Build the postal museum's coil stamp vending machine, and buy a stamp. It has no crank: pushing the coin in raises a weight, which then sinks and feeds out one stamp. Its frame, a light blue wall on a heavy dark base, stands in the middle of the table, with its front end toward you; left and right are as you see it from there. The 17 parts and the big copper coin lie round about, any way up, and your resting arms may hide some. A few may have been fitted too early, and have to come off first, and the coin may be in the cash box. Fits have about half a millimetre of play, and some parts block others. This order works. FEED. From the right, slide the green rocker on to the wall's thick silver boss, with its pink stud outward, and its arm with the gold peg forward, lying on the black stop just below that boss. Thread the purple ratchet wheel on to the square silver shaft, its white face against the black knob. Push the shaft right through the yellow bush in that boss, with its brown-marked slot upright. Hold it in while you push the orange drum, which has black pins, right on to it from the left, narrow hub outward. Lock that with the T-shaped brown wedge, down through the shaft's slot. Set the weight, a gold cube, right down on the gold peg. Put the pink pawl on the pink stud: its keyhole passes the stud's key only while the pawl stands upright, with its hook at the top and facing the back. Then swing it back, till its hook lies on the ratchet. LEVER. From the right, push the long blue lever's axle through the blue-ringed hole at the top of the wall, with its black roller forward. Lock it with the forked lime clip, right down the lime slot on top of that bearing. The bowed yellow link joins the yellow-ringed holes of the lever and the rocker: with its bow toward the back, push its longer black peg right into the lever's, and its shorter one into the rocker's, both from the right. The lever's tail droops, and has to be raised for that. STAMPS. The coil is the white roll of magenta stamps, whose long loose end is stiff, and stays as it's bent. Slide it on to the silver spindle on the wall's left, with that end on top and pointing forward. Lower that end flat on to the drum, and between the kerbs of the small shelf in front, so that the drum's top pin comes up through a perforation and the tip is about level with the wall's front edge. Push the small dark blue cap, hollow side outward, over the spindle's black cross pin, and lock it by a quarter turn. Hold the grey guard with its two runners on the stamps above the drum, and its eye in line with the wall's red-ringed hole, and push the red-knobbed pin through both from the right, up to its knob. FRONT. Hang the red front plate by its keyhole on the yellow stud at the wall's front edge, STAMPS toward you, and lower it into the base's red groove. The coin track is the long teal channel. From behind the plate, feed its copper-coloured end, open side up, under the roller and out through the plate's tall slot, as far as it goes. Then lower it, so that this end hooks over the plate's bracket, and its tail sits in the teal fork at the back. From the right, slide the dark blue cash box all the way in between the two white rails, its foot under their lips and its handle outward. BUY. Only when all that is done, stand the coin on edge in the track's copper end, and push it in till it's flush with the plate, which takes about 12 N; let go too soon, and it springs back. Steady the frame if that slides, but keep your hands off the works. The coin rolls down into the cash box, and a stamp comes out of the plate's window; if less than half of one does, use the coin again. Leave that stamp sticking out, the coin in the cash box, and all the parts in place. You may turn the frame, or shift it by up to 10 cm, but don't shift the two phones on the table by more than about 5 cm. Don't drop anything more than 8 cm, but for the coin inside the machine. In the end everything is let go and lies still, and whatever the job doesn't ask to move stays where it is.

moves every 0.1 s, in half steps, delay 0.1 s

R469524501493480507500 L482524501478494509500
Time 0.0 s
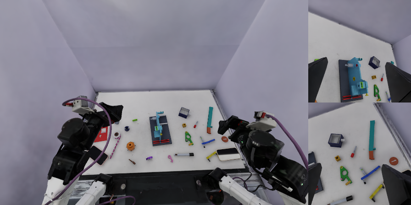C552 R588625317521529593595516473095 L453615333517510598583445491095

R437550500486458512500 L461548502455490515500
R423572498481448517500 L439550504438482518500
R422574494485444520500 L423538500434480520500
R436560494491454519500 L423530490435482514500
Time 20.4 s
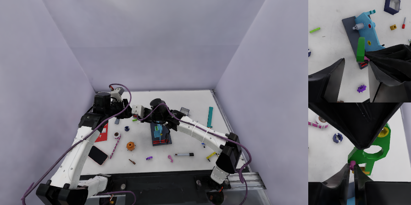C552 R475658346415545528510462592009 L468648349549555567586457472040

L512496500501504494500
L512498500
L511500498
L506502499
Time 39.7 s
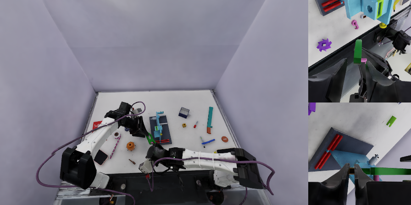C552 R498690312455579542435439546010 L488676326572570504570428502033

L415464523537484522500
R519476509503504492491 L388462527551474535500
R536450516505508485491 L367458531560464544500
R548402526506514485491 L348458528564456555500
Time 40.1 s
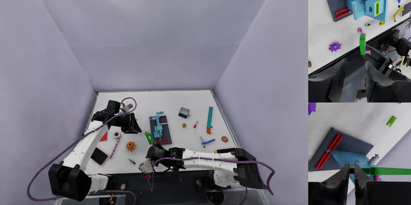C552 R498689312456580541435440546010 L476667329567570525574433494033

R557364537510518485491 L338462525563452559500
R573348538512522488491 L333470518559448564500
R589350539510524487491 L329474517556446566500
R595376538501524492491 L327470515554444569500
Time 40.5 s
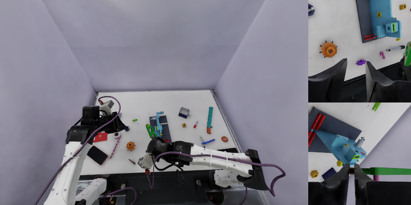C552 R501667315456577547439436547010 L454654329541566562588454491033

R592398535494520499491 L326462513554442569500
R573440540482516513491 L337458504548444566500
R548472542472510526491 L349456496543444562500
R522514550465504539491 L378464493533452550500
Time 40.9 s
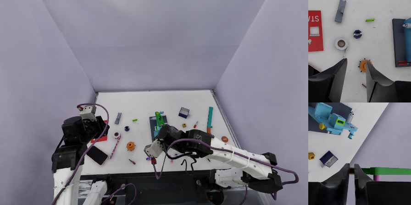C552 R511649322455574550449433553010 L433647326505552585598481505033

R501538557462500549491 L400472492524458538500
R487560559465494553491 L429486503514470527500
R478566559469488556491 L449498514505478517500
R475564557476482559491 L464510523500484510500
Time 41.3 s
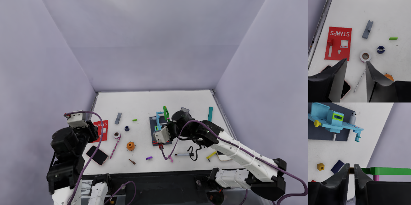C552 R517654332444571542466434567010 L422640322485538591598496518033

R477554555482480562491 L470512524501486506500
R484548550492478562491 L474512524501488504500
R488544547498478561491 L474512522499488504500
R494550539503478555491 L479508519499490504500
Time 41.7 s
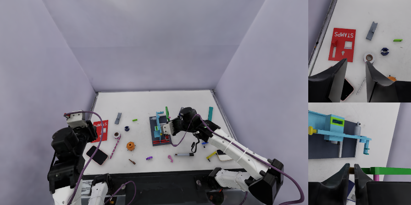C552 R519667340427560533481436574010 L420641322482538591598498520033

R498556536508478552491 L483502516502492502500
R498574528509480544491 L491500509
R497596522508480536491 L498496502
R488618498504482525491 L502496500
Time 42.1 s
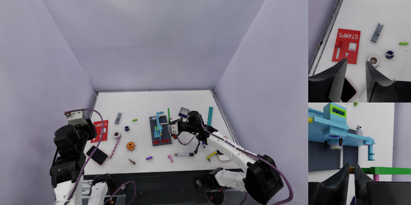C552 R522680345415544529491433574010 L418642325477538590597500525033

R485628479501482520491 L502498498
R483614467498486514491 L505498497
R484600461494490509491 L505500497
R469556467497492508491 L505500497
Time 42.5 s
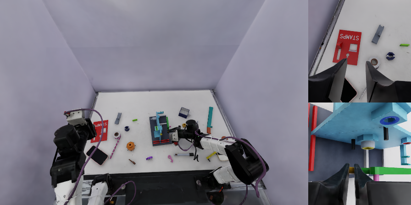C552 R522702341411540522491437577010 L417641325476537590597500525033

R452528470499490508491 L505500497
R458510481501492506491 L504502499
R479510493
R498514502
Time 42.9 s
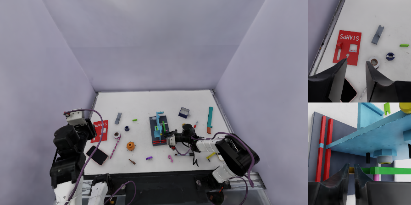C552 R516706337409537518489436576010 L417641325476537590597500525033

R504516501
R504520499494502497491
R505520497494502497491
R505514497
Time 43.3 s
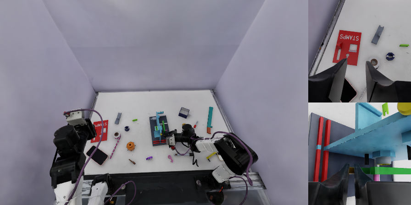C552 R515707338409537519490436576010 L417641325476537590597500525033

R503508496
R503504496
R503502496
hold
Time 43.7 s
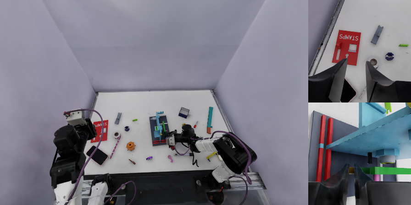C552 R516708337409537519490437577010 L418641325477537590597500525033

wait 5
R496500499
R494500499
R490502498
R488502498
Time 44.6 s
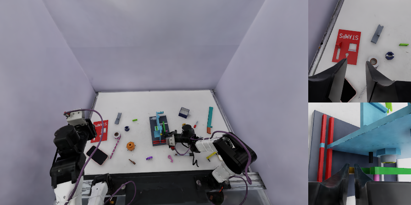C552 R516708337409538519490437577010 L418642324477537590597500525033

R488502498
R492502501
R494502501
R494500501
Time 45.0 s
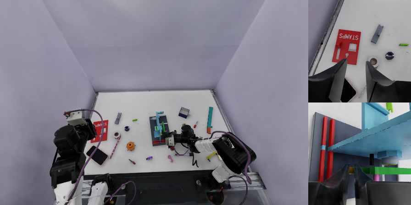C552 R515708337409538519490438577010 L418642324477537590597500525033

R494500501
R496500501
R496498501
R497498504
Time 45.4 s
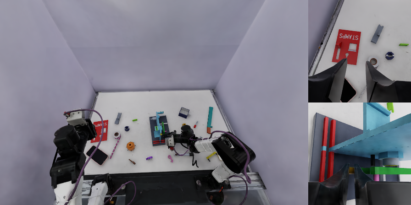C552 R515709336409538518490438578010 L418642324477537590597500525033

R497496504
R497496504
R497496504
R497496504
R497496504
R497496504
R498496502
hold
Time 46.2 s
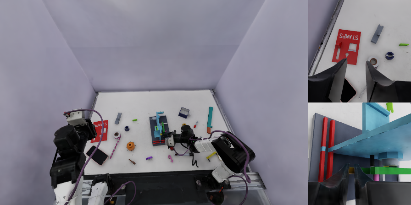C552 R515709337409538519490437577010 L418642324477537590597500525033

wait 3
R498500500
R496500499
R494500499
R494500501502500498491
R494498501
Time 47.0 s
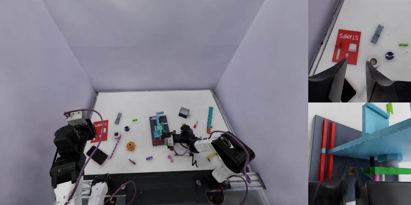C552 R514709337409538519490437577010 L418642324477537590597500525033

R492498501
R492498499
R494498497
R494498497
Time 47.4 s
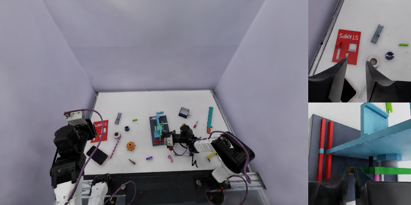C552 R514709337410538520490437577010 L418642324477537590597500525033

R495498495
R495498495
R495498495
R494498497
R494498497
R495498495
R495500495
R495500495
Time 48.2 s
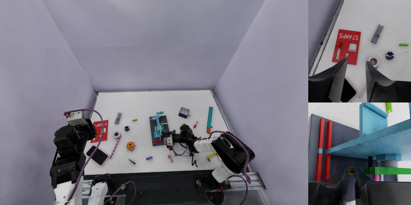C552 R514708338410539520490437577010 L418642324477537590597500525033

R495500495
R495500495
R495498495
R497500493
R497500493
R497500493
R501500496500498500492
R506500501500500500492
R510502504
R510502502504500501492
R510500502506500501492
R512500500510498504492
R512500498514496504492
R512502498512498504492
R512500498510498502492
R512500498506498501492
